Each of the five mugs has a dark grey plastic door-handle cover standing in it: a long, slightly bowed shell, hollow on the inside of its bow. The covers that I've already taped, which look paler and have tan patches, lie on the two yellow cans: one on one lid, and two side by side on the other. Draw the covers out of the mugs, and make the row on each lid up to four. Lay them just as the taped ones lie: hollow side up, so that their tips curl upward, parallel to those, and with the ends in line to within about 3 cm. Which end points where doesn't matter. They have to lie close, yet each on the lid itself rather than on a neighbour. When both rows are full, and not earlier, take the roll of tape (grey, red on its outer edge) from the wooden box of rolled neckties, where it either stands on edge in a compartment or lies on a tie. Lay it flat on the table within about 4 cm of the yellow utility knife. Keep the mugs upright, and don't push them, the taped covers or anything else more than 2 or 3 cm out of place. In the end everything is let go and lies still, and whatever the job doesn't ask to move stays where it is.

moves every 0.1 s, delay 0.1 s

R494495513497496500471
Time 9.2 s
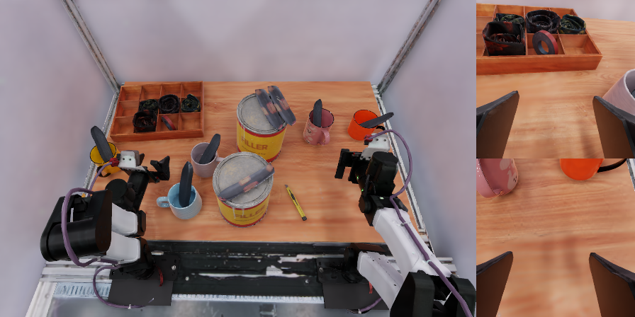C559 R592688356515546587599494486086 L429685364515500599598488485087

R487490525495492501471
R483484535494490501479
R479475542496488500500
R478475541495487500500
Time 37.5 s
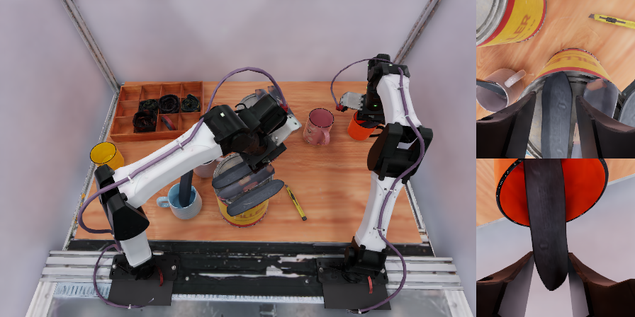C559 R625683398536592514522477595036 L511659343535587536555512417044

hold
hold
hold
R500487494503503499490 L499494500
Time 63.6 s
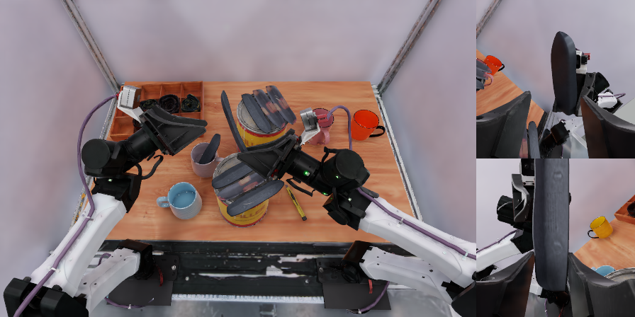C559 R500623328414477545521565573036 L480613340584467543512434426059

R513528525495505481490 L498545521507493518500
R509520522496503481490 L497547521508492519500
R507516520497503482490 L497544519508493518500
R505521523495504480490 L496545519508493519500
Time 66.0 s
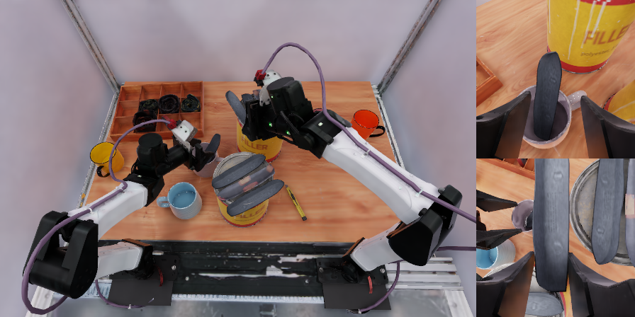C559 R506647363449557564585522549036 L473676366568525569571498430059

R503510507497503492490 L500503506507499506500
R503510507498503493490 L500502505507500505500
R504510507498503493490 L501503506507500505500
R504509505498503494490 L501501505506500504500
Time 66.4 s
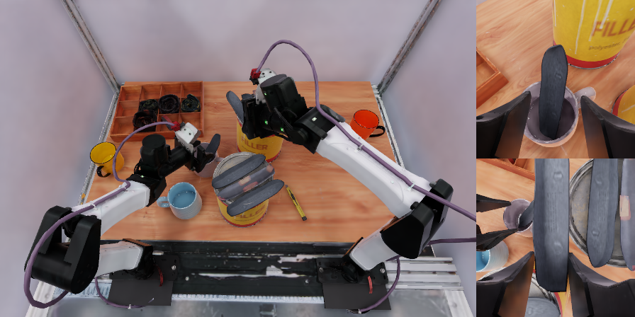C559 R506648365453560565587517547036 L472679367565527571573504431059

R502507504498502495490 L502498504506501502500
R501506503498501497490 L502495502505501501500
R501505502 L503494502505501500500
R501505502 L503494501504501500500
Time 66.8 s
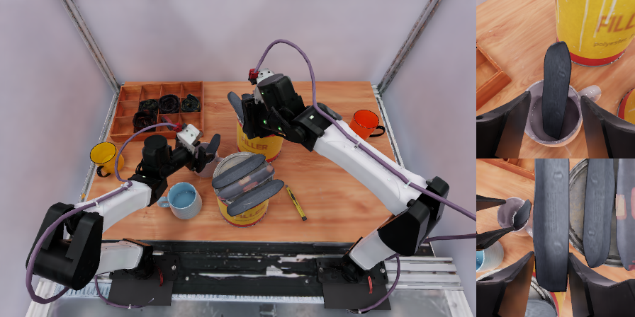C559 R506649365456562565588514546036 L472681368564528572573507432059

R501505502 L503494501504502500500
R501504502 L503495501504502500500
R501503501 L502496501503501499500
R501501501 L502497500
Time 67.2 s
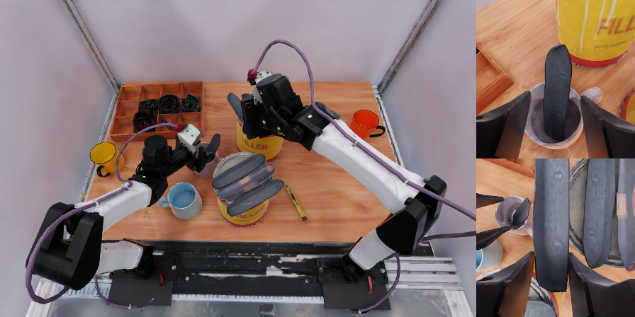C559 R506650366457563564588514546036 L472680368564527572573509432059

L502499499
hold
hold
hold
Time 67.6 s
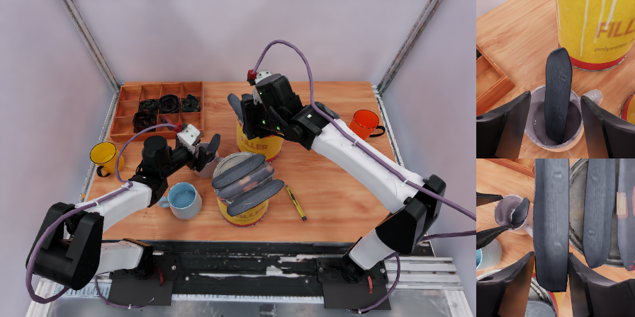C559 R506650366457564564588514545036 L472679368564525573573510432059

hold
R498505506499503500490 L509504507499506498500
R496509511497505500490 L515507513499509497500
R496511511497505500490 L515506515499510497500
R499513508497504501490 L517494518502508497500
R502511503498503501490 L515481520506506496500
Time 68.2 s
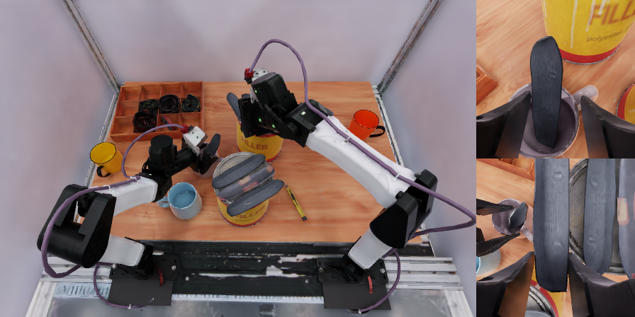C559 R505652368459565564589513544036 L476687369570530565567505426059

R504508502499502502490 L514480521507504496500
R504509502 L512486518505503497500
R505511502 L510489515504501498500
R505509503 L509488514504500498500
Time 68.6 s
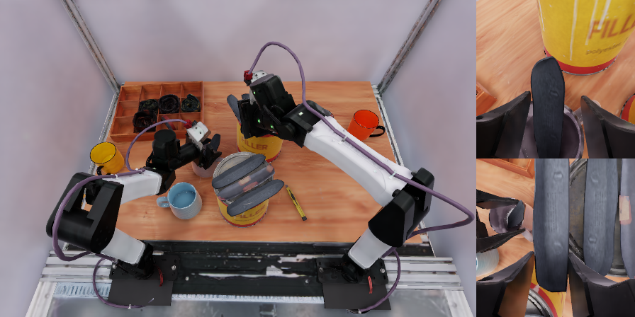C559 R505654368460566564589513543036 L479686373573527563564505423059

R505508503 L510486514504500498500
R504506503500502503490 L507487513504499498500
R504506502 L503487512503499498500
R503504501 L501487511503498498500
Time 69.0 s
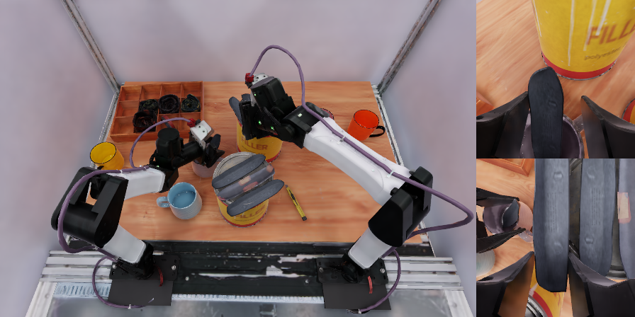C559 R506657369461567564590512542036 L482686374574526562563506422059

R503503501 L500487510503498499500
R503501501501501503490 L500487510503498499500
R502499501501501503490 L500488510502498499500
R502499500 L500489509
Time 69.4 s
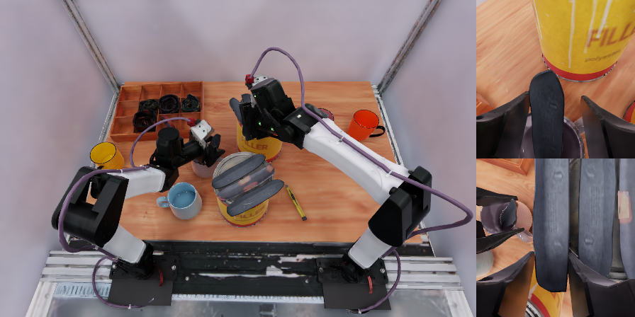C559 R506658369461567564590512542036 L482685375574525562563507422059

R502499500 L499495505
R502499500 L498501501
R502498499 L498504499
R502496499 L498503499
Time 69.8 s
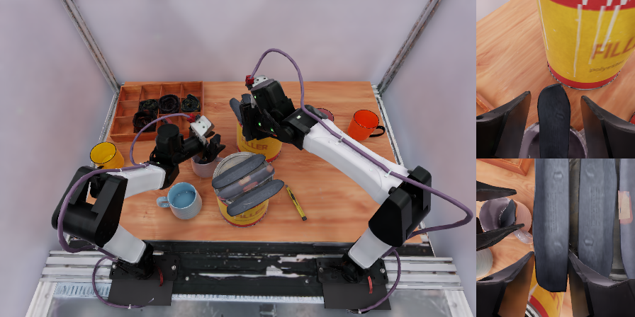C559 R506659370461566564590513541036 L482682377574523564564508423059

R502497499 L499503498
R500497499 L500503498
R499497499 L500502498
R499498499
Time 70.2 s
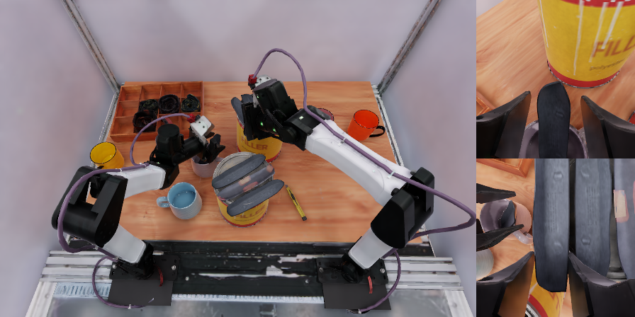C559 R507658370461566565590514540036 L482683377573524564564507424059

hold
hold
hold
R499499499500499500514 L500500499501500500460
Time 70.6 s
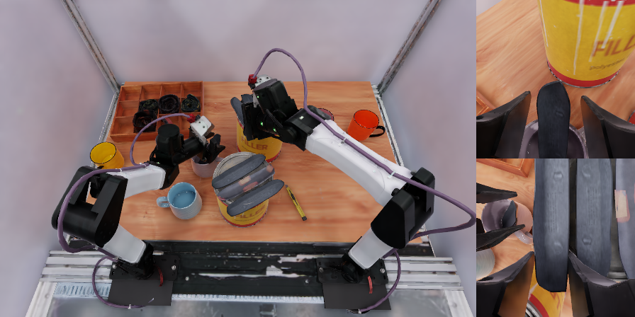C559 R507658370460565564590514541036 L482683377573524564564507424059

L500500499501500500460
L500500499501500500460
R500500500500500500493 L500500500501500500465
R500500500500500500491 L499500500501500500465
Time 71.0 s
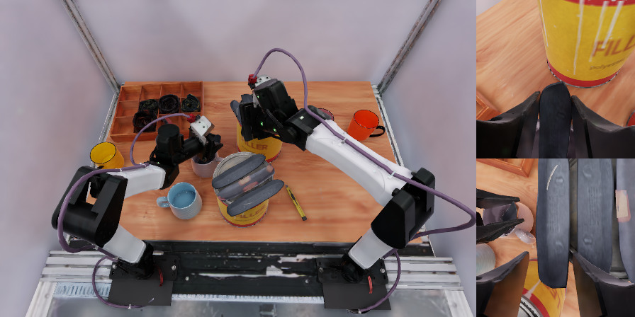C559 R507658369460565564590515541048 L482683377573524564564507424036

R500500500500500500493 L500500500501500500465
hold
hold
hold
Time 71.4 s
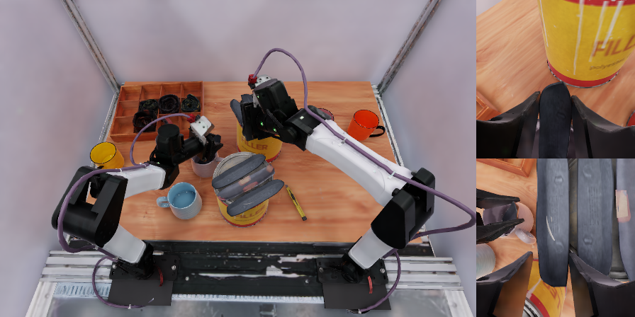C559 R507658369460565564590515541041 L482683377573524564564507424036

R500492498 L500485496499501501490
R500485495 L501471493498502502490
R500485495 L501471493497502502490
R503473487 L505465497496502505490
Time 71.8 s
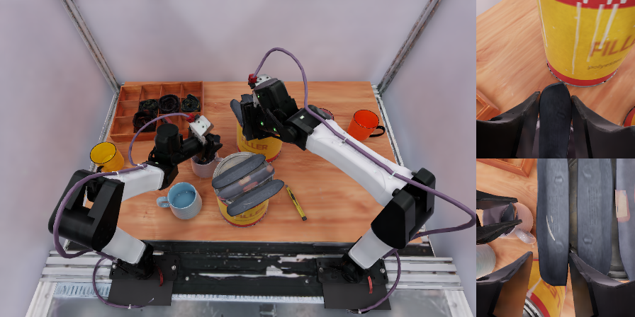C559 R507657369460565564590515541041 L482680376573524564564507424036

R506466479 L510469499494503508490
R513468474503495500500 L512473497490503512490
R517472471506490501500 L511473494490503514490
R520483469509486501500 L508476489488502516490
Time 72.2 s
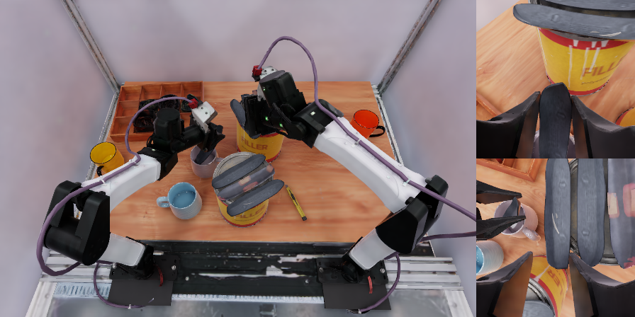C559 R509647366457562566589516542041 L485668377574529561562507422036

R519492471510482500500 L507481485487502518490
R516497477511481500500 L507485480485502520490
R515496481512480501500 L507488477485502522490
R513495481513480501500 L508493475483501524490
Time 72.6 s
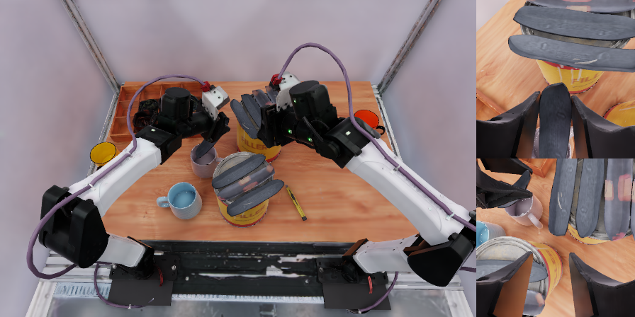C559 R516642355447554565582515555041 L490657374571542557559509420036

R512493479514479502500 L507500474482501525490
R511492479515479502500 L506504471481500527490
R511493478515479502500 L505504468481500528490
R510495479515480502500 L504504467482500527490
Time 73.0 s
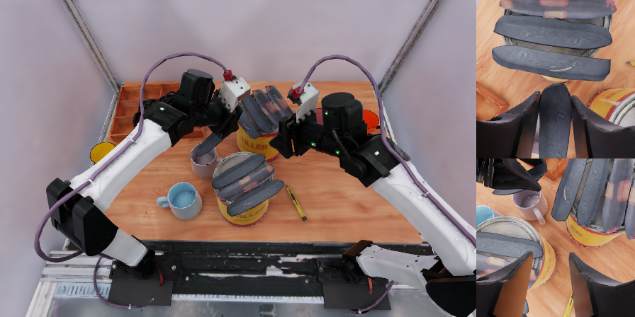C559 R523638348435544562572510569041 L497651369563560550556510418036

R507498481513481501500 L502505467483499525490
R504500484511483500500 L497508469485498522490
R501501488509485500500 L494510472486497520490
R499504491507488499500 L493510476489497516490
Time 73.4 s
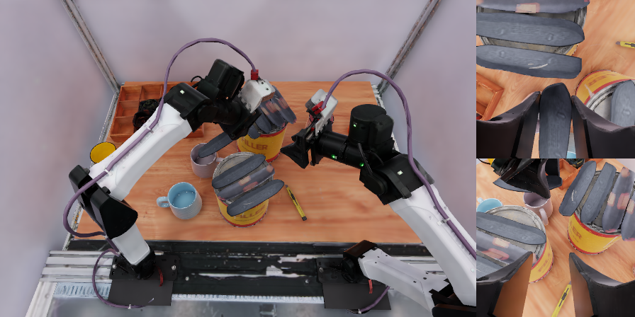C559 R528635342425533557561502579041 L503649363551576542552512415036

R499506493505490499500 L494508480491497513490
R499506495504491499500 L495507482492498511490
R500506497503492499500 L497504485493498509490
R500506497503493499500 L498502486494498509490
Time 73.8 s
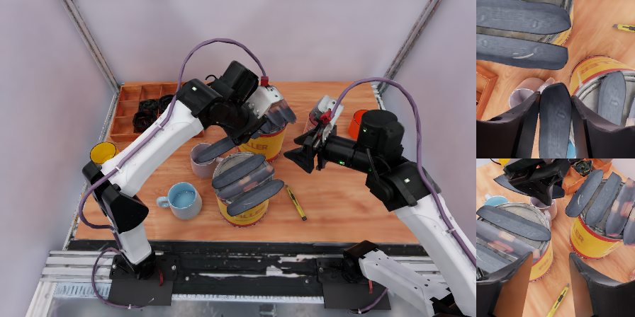C559 R529634339420529553555498583041 L503651358542583537551512415036

R499507497502493499500 L498503486494498508490
R499507497502494499500 L498502487494498508490
R498508500501495499500 L496503489495498506490
R497509502500496498500 L494503492496498505490
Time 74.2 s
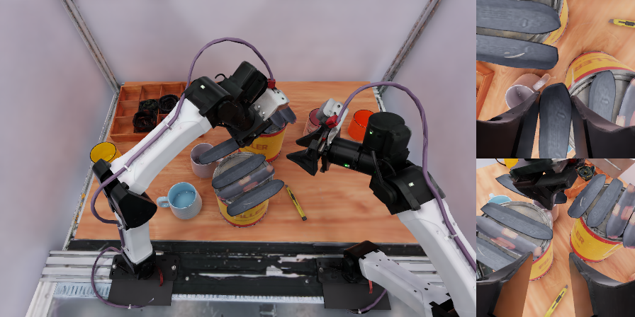C559 R530633337418526551552496585041 L505651356539585535551512415036

R497509503499497498500 L493503493496499504490
R497510504499498498500 L493502493497499504490
R497510504498498498500 L494502494497499503490
R498510504498499498500 L496501495498499503490
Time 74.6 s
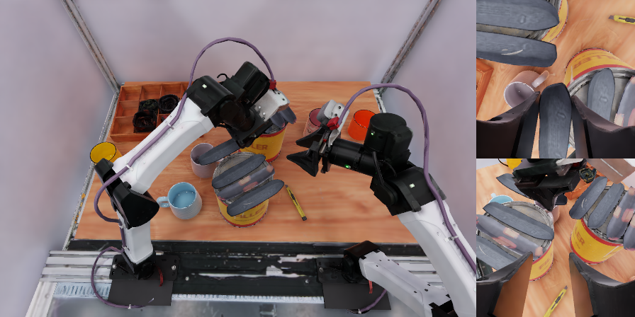C559 R530633336417526550550495586041 L504651355536587534551512415036

R498507504 L498500497
R499504502
R500502501
hold
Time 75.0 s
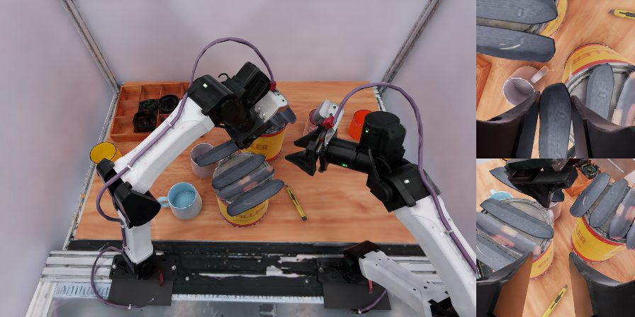C559 R529635338417528549549495587041 L504651354534588533552511415036

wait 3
L503506503501498498490
L506511505502496497490
L506512505502496497490
L506509502503497497490
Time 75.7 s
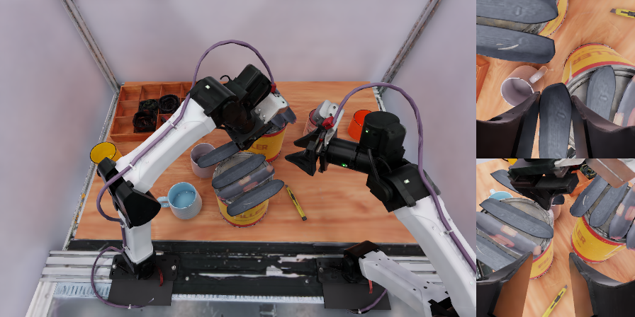C559 R529636338417528549549495587041 L504654354533589532553511416036

L507502501504499495490
L505499500504499495490
L504498498504500495490
L503495498504500495490
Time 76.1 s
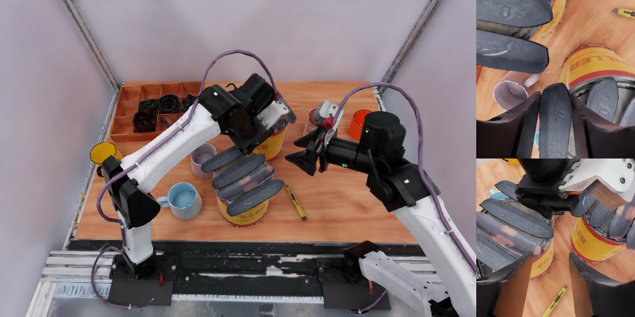C559 R529636338417528549549495587041 L505660354531589532554511417036

L503493498504500495490
L503493498504500496490
L502495499504500496490
L501495498503500496490
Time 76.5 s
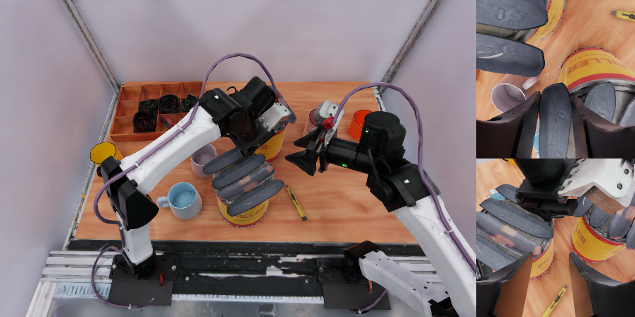C559 R529636338417528549549495587041 L506661354532589533554511417036

L500495498503500496490
L500495499502500497490
L500495499502500497490
L500495498502500497490
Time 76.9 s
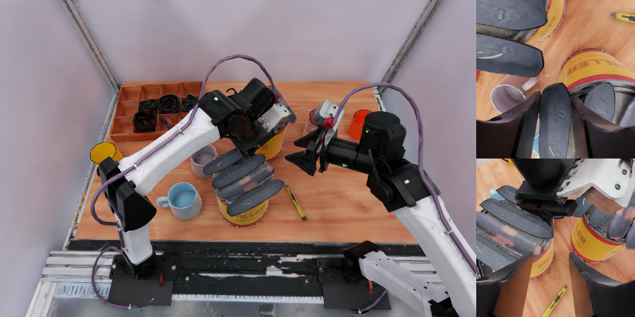C559 R529635337417528549549495587041 L506661354533588534554511417036

L500495498502500497490
L500495499
L500495499
L501497500
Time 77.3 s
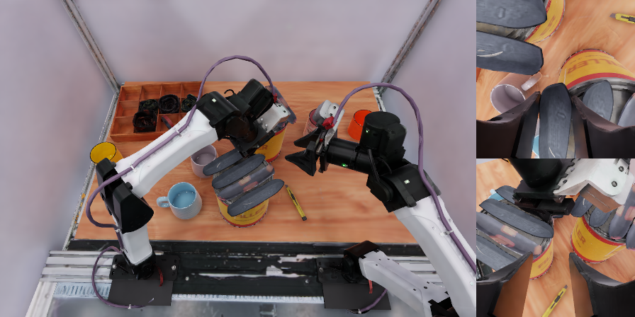C559 R529635337417528549549495587041 L506660353534587535555511417036

L501498500
hold
hold
hold
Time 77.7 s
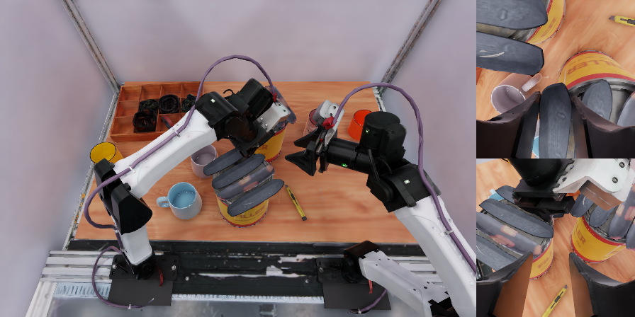C559 R529635337417528549549495587041 L506660353535587535555511417036

L500499500500500500514
hold
hold
L500499500500500500492
L500499500500500500491
